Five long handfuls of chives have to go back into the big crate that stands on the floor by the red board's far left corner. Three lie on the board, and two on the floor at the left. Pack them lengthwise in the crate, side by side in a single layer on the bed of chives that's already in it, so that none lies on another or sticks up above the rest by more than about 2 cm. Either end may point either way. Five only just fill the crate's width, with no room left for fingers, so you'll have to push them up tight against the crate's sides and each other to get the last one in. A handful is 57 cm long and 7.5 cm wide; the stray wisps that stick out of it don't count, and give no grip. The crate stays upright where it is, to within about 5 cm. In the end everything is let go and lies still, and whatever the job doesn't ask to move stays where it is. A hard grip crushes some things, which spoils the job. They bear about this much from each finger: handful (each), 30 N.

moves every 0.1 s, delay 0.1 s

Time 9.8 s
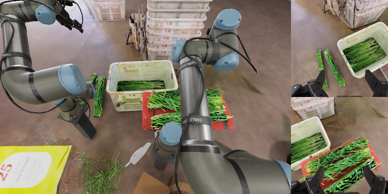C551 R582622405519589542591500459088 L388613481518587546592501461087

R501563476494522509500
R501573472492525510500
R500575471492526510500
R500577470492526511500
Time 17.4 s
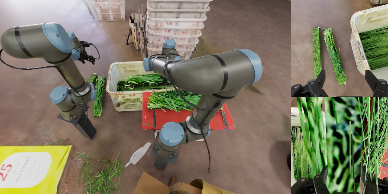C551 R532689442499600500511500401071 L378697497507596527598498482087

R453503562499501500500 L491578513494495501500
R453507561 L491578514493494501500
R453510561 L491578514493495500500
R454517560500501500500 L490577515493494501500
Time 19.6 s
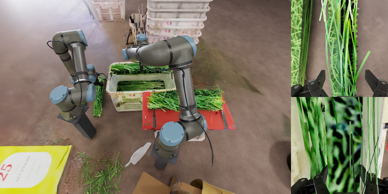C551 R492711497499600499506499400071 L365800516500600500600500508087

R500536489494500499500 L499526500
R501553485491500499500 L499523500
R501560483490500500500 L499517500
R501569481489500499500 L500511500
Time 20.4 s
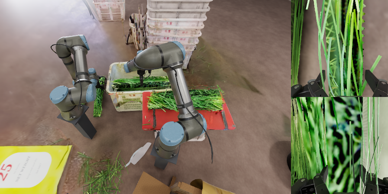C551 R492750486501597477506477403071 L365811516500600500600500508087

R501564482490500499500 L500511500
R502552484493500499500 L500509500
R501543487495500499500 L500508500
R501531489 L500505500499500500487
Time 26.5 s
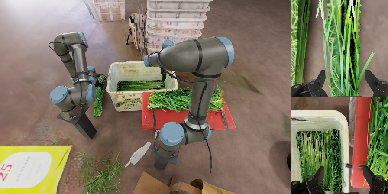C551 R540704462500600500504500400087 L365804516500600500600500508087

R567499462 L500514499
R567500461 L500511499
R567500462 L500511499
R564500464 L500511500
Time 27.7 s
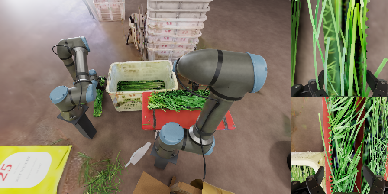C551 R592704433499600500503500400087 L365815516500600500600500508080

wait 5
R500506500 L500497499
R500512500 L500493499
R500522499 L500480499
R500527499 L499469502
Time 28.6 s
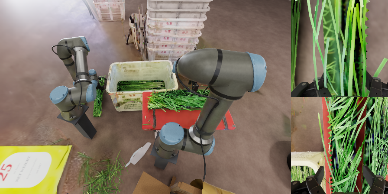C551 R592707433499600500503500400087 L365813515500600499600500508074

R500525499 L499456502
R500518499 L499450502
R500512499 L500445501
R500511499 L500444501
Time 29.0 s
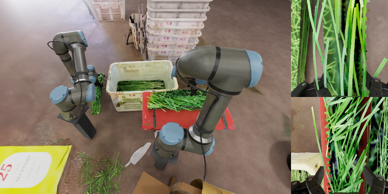C551 R592714433499600500503500400087 L365798516500600499600500508074

R500511499 L500450501
R499512499 L500457501
R499511499 L500471501
R499511499 L500479501
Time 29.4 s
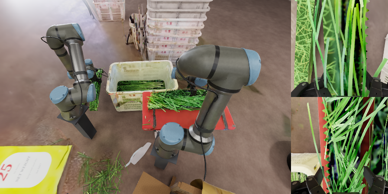C551 R592718433499600500503500400087 L365781516500600499600500508074

R500510499 L500491501
R500509499 L500495501
R500506500500501500488
R499503499500501500488
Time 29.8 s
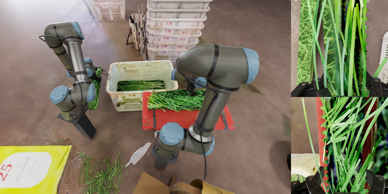C551 R592721433499600500503500400086 L365778516500600499600500508074

R499501499500500500489
hold
hold
hold
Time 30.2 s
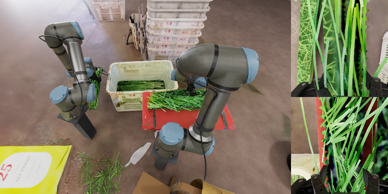C551 R592721433499600500503500400075 L365778516500600499600500508074

L500494500
L500489500500502500500
L500474500500504500500
L500463500499507500500
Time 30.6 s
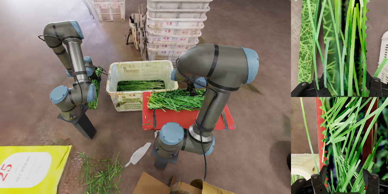C551 R592721433499600500503500400075 L365775516500600500600500507074

L500443500500509500500
L500433500500511500500
L503422500500513500500
L505420500500514500500
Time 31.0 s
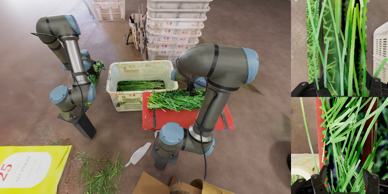C551 R591721433499600500503500400075 L365754516500600499600500495074

L517420501500517500500
L526423503500520500500
L544434506500523500500
L555443507500524500500
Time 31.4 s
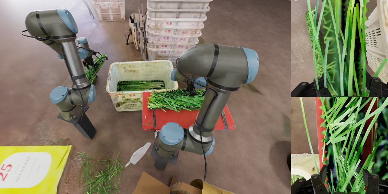C551 R591721433499600500503500400075 L372726516500600499596500473074

L569461508500525500500
L575471509500525500500
L580487510500524500500
L582494510500523500500
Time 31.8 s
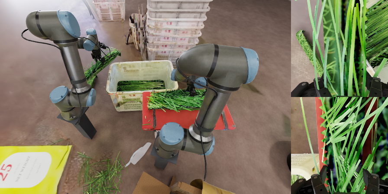C551 R591721433499600500503500400075 L397712519500600499584500445074

L582501510500522500500
L582501509500522500500
L581502509499522500500
L582501509499522500500
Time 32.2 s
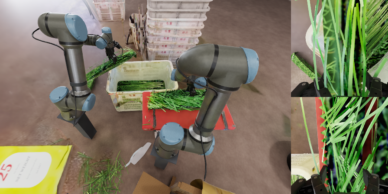C551 R591721433499600500503500400075 L427711522499600500565500424074

L582501510500522500500
L583502509500522500500
L582502509500522500500
L582502509499522500500
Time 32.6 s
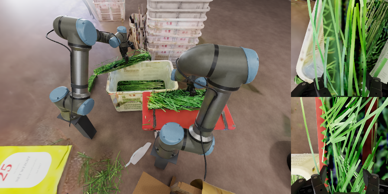C551 R591721433499600500503500400075 L457711525499600500541500409074

L579502509500521500500
L577502508500520500500
L564502506500517500500
L553502506499514500500
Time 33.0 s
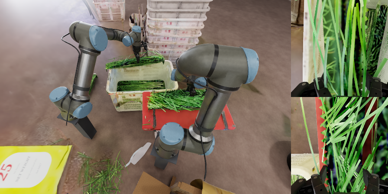C551 R591721433499600500503500400075 L485711528499600500516500401074

L533502504499509500500
L523502503500506500500
L509502500500503500500
L505502500
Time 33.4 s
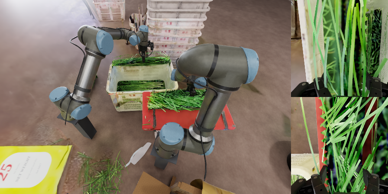C551 R591721433499600500503500400075 L497711530499600499505499400074

L500502500
L500502500
L500502500
L500502500
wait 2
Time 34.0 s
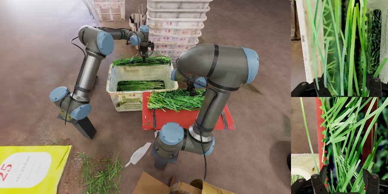C551 R591721433499600500503500400075 L498711529499600499504499400074

hold
hold
R500500500500500500512 L500505501
R500500500500500500512 L500510502502500500500
R500500500500500500512 L500525504504500500500
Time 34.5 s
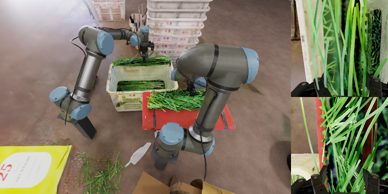C551 R591721433499600500503500400081 L498712530500600499504500400074

L499537505506500501500
L499554506508500501500
L499561507509500501500
R500500500500500500487 L499568508510500501500
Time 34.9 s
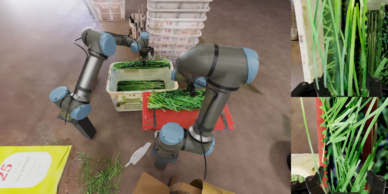C551 R591721433499600500503500400087 L498726532499600508504508400074

R500500500500500500487 L499569509511500501500
R500500500500500500488 L499570509511500501500
L498570508511500501500
R500501500 L499567508510500501500
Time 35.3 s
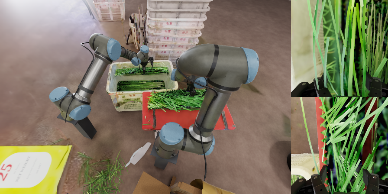C551 R591721433499600500503500400075 L498751536499598521504522402074

R500501500 L498565508510500501500
R500500500 L499552508507500501500
R500500500 L500542508505500500500
L500529507
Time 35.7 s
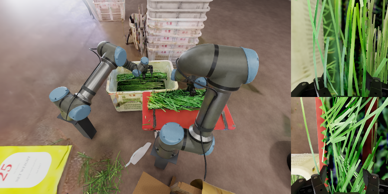C551 R591721433499600500503500400075 L497773539498595532504532405074

L500525507
L499519507
L499518507
L499514505
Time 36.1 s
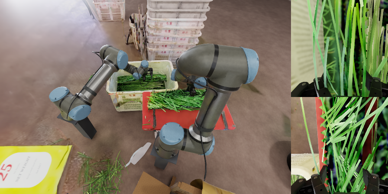C551 R591721433499600500503500400075 L497782542498594533504533406074

L499512505
L500507503
L500503502
hold
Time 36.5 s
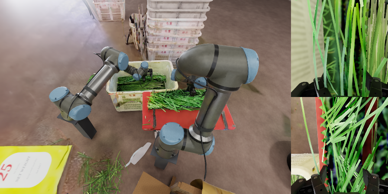C551 R591721433499600500503500400075 L497786543498594533504533406074

hold
hold
R500496500 L500500500500500501514
R501492500 L500500500500500501514
R501481501 L500500500500500500513
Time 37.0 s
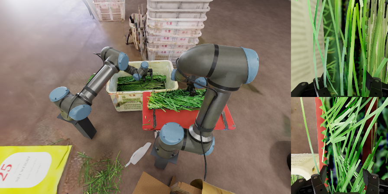C551 R591721433499600500503500400075 L497786543498594533504533406081

R501472502 L500501498
R500460502 L500496498
R500454501 L500491498
R500454502 L500484499
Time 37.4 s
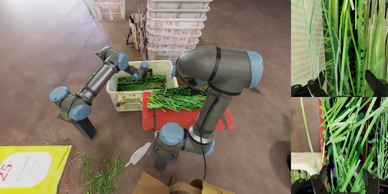C551 R591713433499600499503500400075 L497785543498594533504534406088

R500460502 L501478501
R500473502 L501472501
R500481502 L501469500
R500491501 L501459499
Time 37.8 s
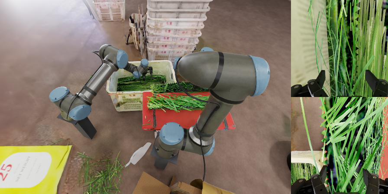C551 R591698433499600500503500400075 L497778543498594533504533406088

R500495501 L501451498499500500500
R500498501 L501440495496500500500
R500498501 L501436492493500500500
R500498501 L501431488490500500500
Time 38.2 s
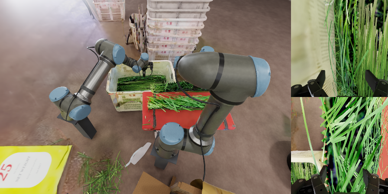C551 R591697433499600500503500400075 L497760542498595530503530405088

L501429486489500499500
L501428484488500499500
L501427485489500499500
L501429486489500500500
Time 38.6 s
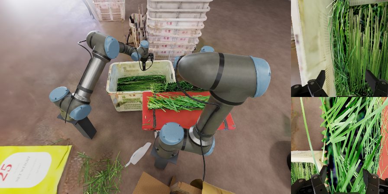C551 R591696433499600500503500400075 L498735536499599516504516401088

L501432487489500499500
L501443489491500499500
L501452491493500499500
L501468494496500500500
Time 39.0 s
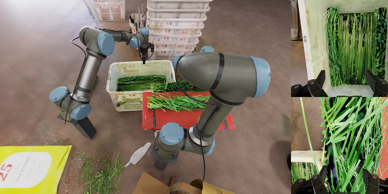C551 R591696433499600500503500400075 L498713531499600503504503400088

L500477497497500500500
L500489499
L500493501
L500497501
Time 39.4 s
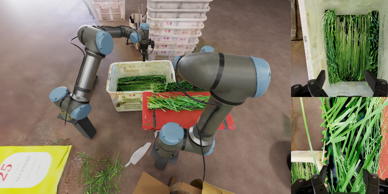C551 R591696433499600500503500400075 L498706530499600499503499400088

L500497501
L499498501
L499498501
L500498501
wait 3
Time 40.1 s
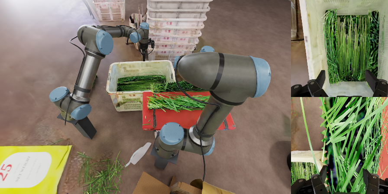C551 R591696433499600500503500400075 L498705530499600499504499400088

hold
R496501503 L495501499500499500500
R492502506 L489502499500498500500
R481503513 L474505499500495500500
R473506517 L464507500500493500500
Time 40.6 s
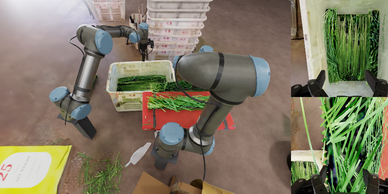C551 R590696434499600501503501400075 L497706530499600499504499400088

R459508527 L446510499500490500500
R452510532 L436512500500488500500
R442510539 L425514499500486500500
R439511540 L422514499500485500500
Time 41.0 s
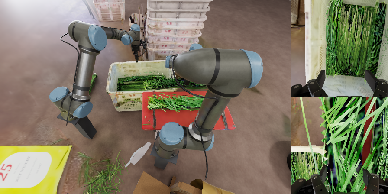C551 R575699445499600501503501400075 L476710530499600499518499402088

R436511542499499500500 L420515498500485500500
R437512541 L420515499500485500500
R437512541 L420515499500485500500
R437512541 L420515499500485500500
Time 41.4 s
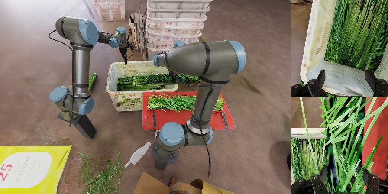C551 R552702460499600500504500400075 L447715529500600499536499407088

R437512542 L420515499500485500500
R437512542 L421515498500485500500
R437513541499499500500 L421515498500485500500
R437512541 L420516498500485500500
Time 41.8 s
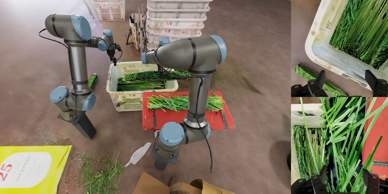C551 R529706476499600500504500400075 L418720529500600499553499415088

R440512539 L421520499500484500500
R443511536 L422523499500484500500
R454510530 L424529499500484500500
R462509524 L426534497499484500500
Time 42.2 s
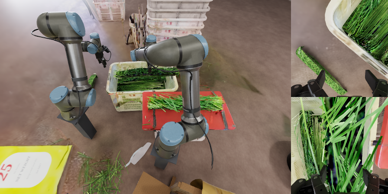C551 R507709490499600500505500400075 L390727530500600500569500427088

R477507515 L429540497499484500500
R484506510499499499500 L431544497499483500500
R494504504 L434550498500483500500
R497503501 L437554497500483500500
